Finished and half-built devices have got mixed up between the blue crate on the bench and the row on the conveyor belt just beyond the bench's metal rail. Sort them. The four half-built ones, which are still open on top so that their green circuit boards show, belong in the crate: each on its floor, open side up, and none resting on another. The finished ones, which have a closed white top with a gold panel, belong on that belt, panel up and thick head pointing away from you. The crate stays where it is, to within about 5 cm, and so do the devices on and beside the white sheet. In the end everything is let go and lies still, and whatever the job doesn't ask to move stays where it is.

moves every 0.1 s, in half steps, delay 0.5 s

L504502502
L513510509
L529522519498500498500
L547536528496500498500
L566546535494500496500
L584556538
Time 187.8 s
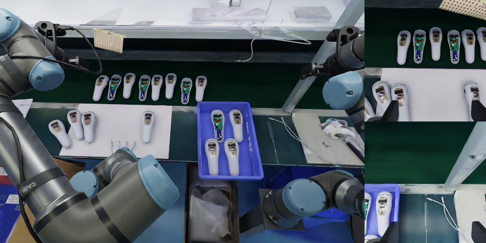C556 R620638387501590544600501497087 L401635396503587550600498497087

L602564539
L622568534498500498500
L638572527
L649572516500498496500
L658574502504498496500
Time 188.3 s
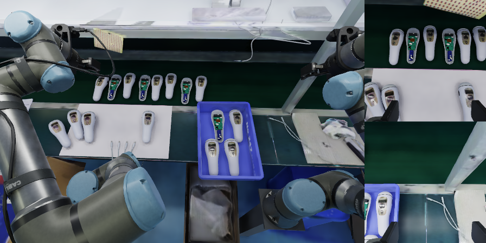C556 R620638387501590544600501497087 L412643402504588547600497497087

L662572488506498494500
L659568472506498494500
L650562460506498492500
L636554451508498492500
L617548448508500492500
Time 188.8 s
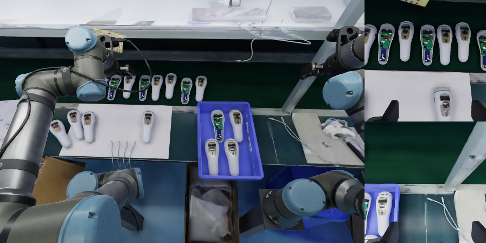C556 R620638387501590544600501497087 L443658408506588547600495498087

L596538451506500494500
L570528460504500494500
L543518474
L519508487
L506502496
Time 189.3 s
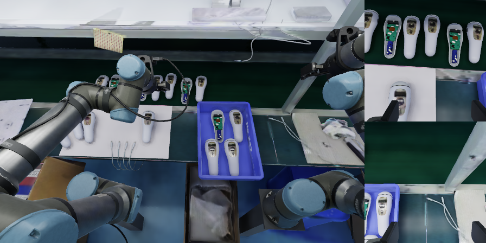C556 R620638387501590544600501497087 L475672399510585552599489499087

hold
hold
hold
L508502506
L535504516
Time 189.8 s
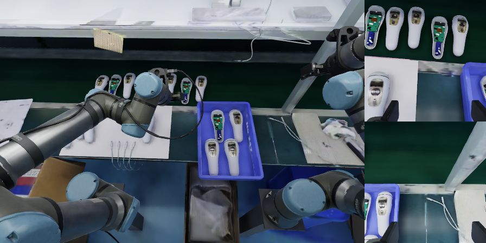C556 R620638387501590544600501497087 L485676393512584553599486498087

L576510532502500498500
L620522542502498496500
L658542544502498494500
L692562534502498492500
L715586519504498492500
L724606496503498490500
L719622473504498492500
L700626454503500490500
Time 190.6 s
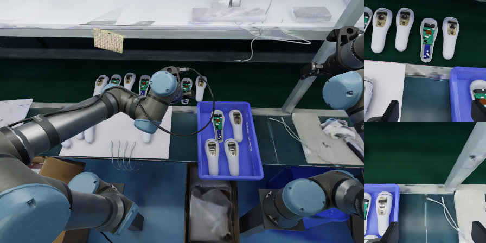C556 R620638387501590544600501497087 L503680400514583554599484499087

L671622443504500492500
L627602445504500492500
L580568460
L535530482
L510506497
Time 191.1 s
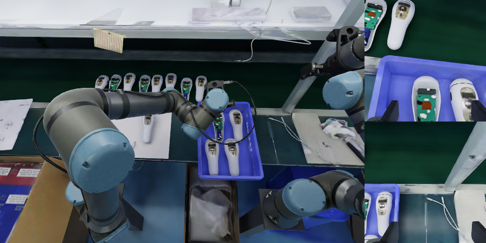C556 R620638387501590544600501497087 L551703398518580556597478500087

hold
hold
hold
L502510500500500500470
L504522500500500500470
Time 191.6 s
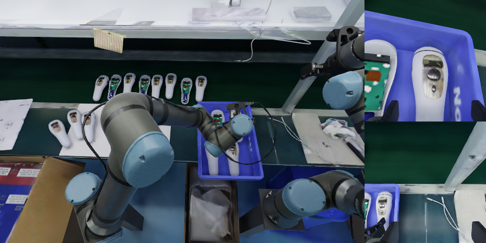C556 R620638387501590544600501497087 L568717390521579558597474499087

L506532500500500500470
L506532500500500500486
L506532500
L506532500
L506532500
L508532500
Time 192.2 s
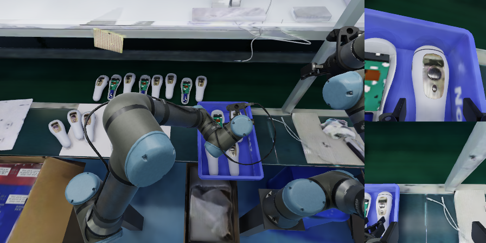C556 R620638387501590544600501497087 L569720391521579558597474500057

L508532500
L508532500
L506526500
L506522500
L506514500
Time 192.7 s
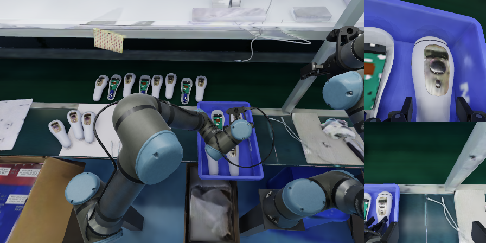C556 R620638387501590544600501497087 L570727391521579558597474500057

L504510500
L502502500500500500460
L500500498500500500460
L500494498500500500460
L500490498500500500460
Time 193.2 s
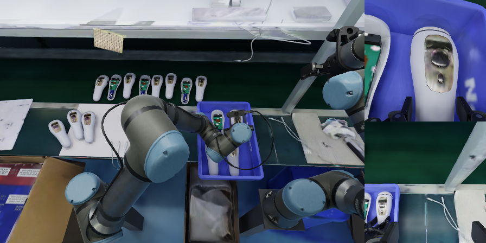C556 R620638387501590544600501497087 L571733391521579558597474500057

L500462500500500500460
L500436500500500500460
L498412508
L497406514
L492408532
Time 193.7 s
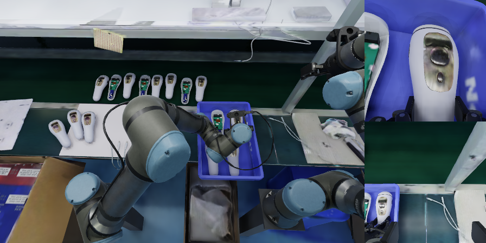C556 R620638387501590544600501497087 L571733391521579557597475500050

L488412543
L490446535
L497472516
L500496502
hold
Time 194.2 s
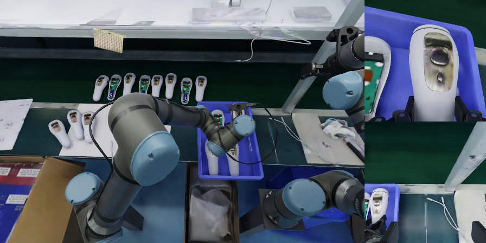C556 R620638387501590544600501497087 L571716393521579557597475500050

L496496536500502500490
L478492625
L446484737498504500490
L406482807498506500490
L427488708
L419488678502504500490
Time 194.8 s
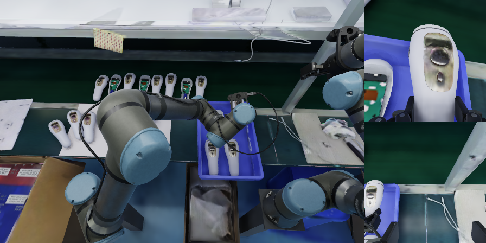C556 R620638387501590544600501497087 L569710398521579557597475499050

L440492619
L445492607
L485500527
hold
hold
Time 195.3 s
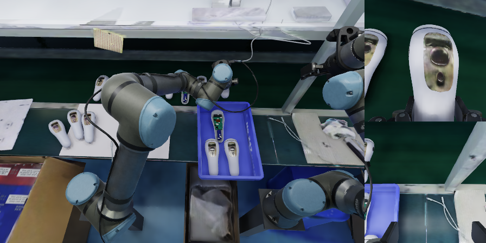C556 R620638387501590544600501497087 L556706444523580556597475496050

hold
L500512500
L500522500
L500530502
L500532500
L500534500
L500534500
L500534500
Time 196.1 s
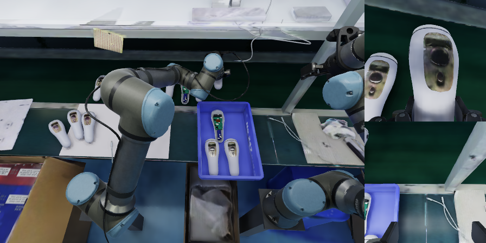C556 R620638387501590544600501497087 L549707458523579557597475496050

L500532500
L500534498
L500534500
L500534498
L500532500
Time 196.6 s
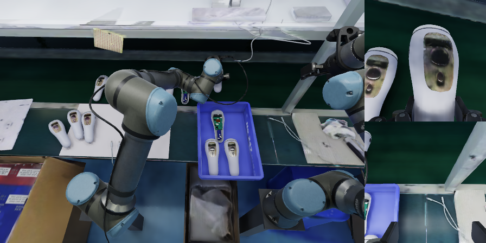C556 R620638387501590544600501497087 L549713458523579557597475496050

L500532498
L500534500
L498534498
L500534500
L500532498
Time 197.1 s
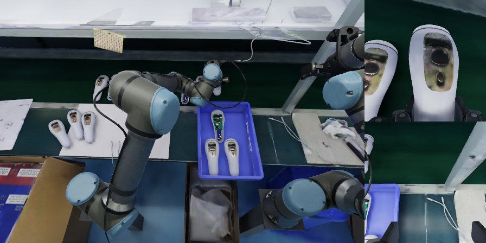C556 R620638387501590544600501497087 L549720458523579557597475496050

L500532500
L500530500
L498534498
L498530498
L500526498
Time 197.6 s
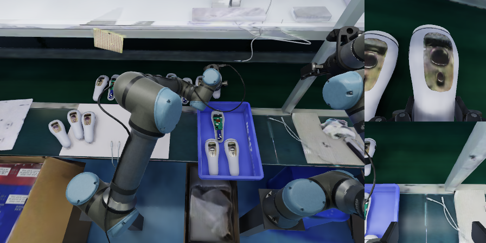C556 R620638387501590544600501497087 L549727458523579556597475496050

L500518500
L500512500
L500506500500498498516
L500504500500498498516
L498496500500500500516
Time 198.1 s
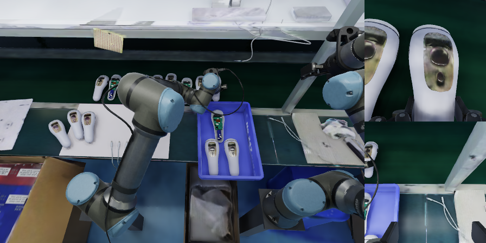C556 R620638387501590544600501497087 L549733458523579557597475496050

L496492498500500502514
L490464499
L486440501
L462418502500502502500
L438416503500502506500
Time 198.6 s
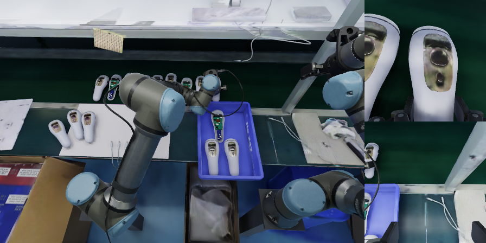C556 R620638387501590544600501497087 L549734458524579557596474496065

L448444501
L478474499
hold
hold
hold
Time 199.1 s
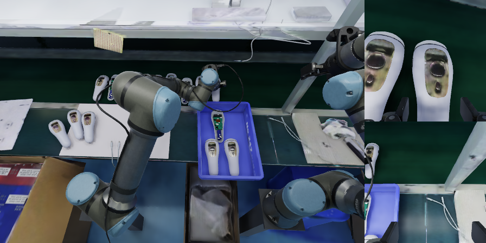C556 R620638387501590544600501497087 L543722458522579557597476496066

L452502506500502504500
L351506516501506516500
L260506514503508526500
L276502506503508526500
L378500498501504514500
L466498500
hold
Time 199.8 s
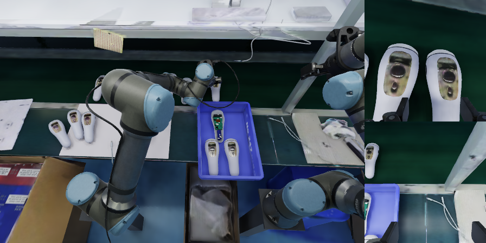C556 R620638387501590544600501497087 L532719459520580556598480494066

hold
hold
hold
L502508500502500500505
L500520500500500500505
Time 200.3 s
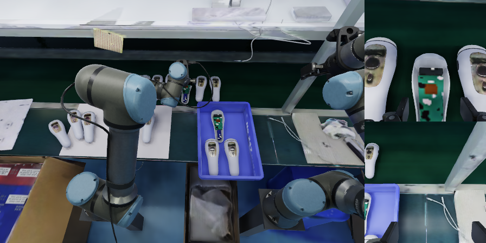C556 R620638387501590544600501497087 L503720460512582556599491491066

L500534500500500500505
L498538498
L500538498
L500538498
L500540498
L500538498
L500538496
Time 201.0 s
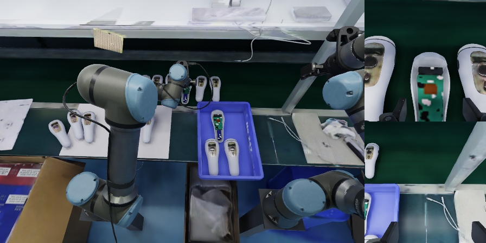C556 R620638387501590544600501497087 L504723460513581557599491491071

L500538496
L500534496
L500530498
L500520498
L500516498
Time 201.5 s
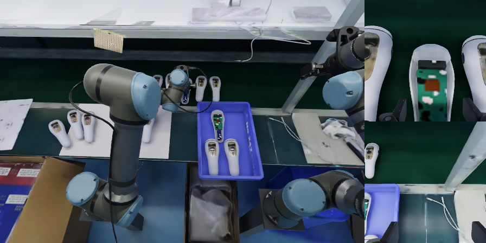C556 R620638387501590544600501497087 L504730460513581557599491491071

L500508498500500500460
L500506498500500500460
L500498498500500500460
L498494498498500502460
L498468498498500502460
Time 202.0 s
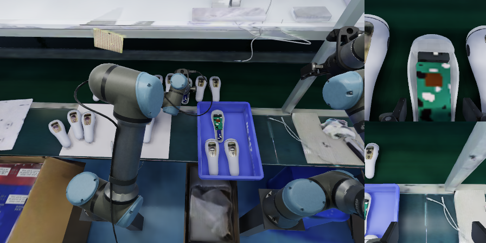C556 R620638387501590544600501497087 L504735460513581557599491491071

L498440500500500500460
L510408491
L521396481500496500490
L540398458
L553408445500494500490
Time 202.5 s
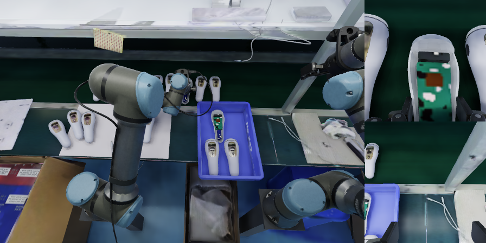C556 R620638387501590544600501497087 L504734460512582556599492491056

L565420433500494500490
L566424430500492500490
L568426428500494500490
L568428428502494500490
L570430428
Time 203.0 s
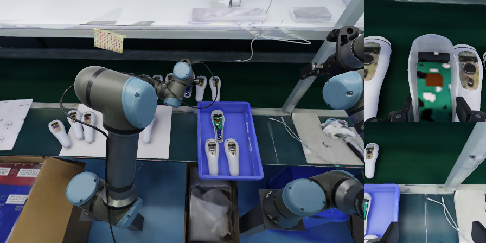C556 R620638387501590544600501497087 L510713454511582557599492493056

L572430428500494500490
L546454454
L519478481
hold
hold
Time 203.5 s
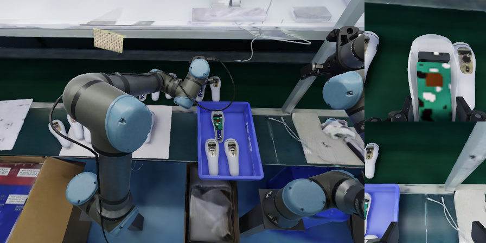C556 R620638387501590544600501497087 L526697438508581558600492498056

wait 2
L517510487
L564538451498494500490
L621572400498490500490
L659600356498486500490
L660606332500486500490
L636596339502486502490
L590566383502490502490
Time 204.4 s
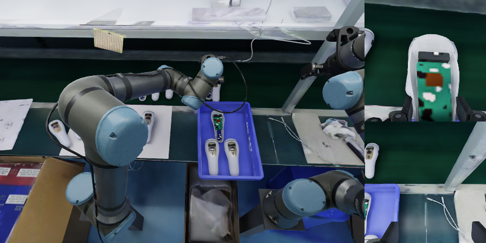C556 R620638387501590544600501497087 L535692429507582557600491500056

L541532444
L509510486
hold
hold
hold
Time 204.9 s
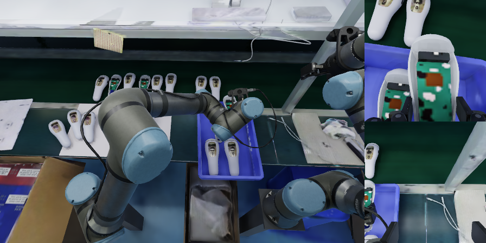C556 R620638387501590544600501497087 L566712397501581558599492510056

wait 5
L502512500
L502524500502498500490
L502532500
L502532500
L502532500
L502534498502498500490
L500534498
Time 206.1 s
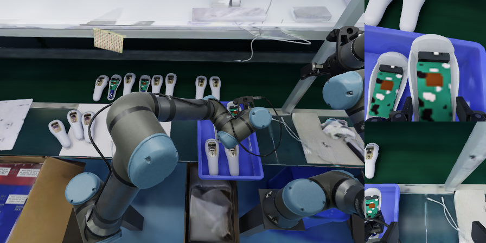C556 R620638387501590544600501497087 L567715395500581558599492511056

L500534498
L500532498
L500534498
L500532498
L500534500
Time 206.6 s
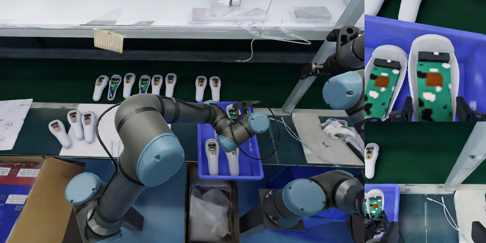C556 R620638387501590544600501497087 L567722395499580559599492513056

L500528500
L500524498
L500516498
L500510498
L500506498500500500514
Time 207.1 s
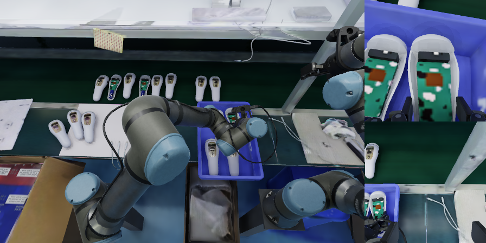C556 R620638387501590544600501497087 L567729395499580559599492513056

L500504498500500500508
L498496498500500500508
L498490498500500500505
L496462498
L496436500
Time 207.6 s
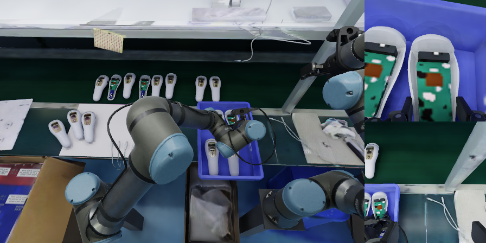C556 R620638387501590544600501497087 L567733395499580559599492513056

L485414481498502504500
L476412465498504508500
L461418440499506512500
L454428430499506512500
L467456450498504508500
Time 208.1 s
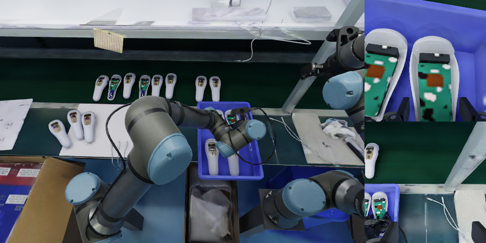C556 R620638387501590544600501497087 L567728395499580559599492513064

L487478477
hold
hold
hold
L477510451499502510500
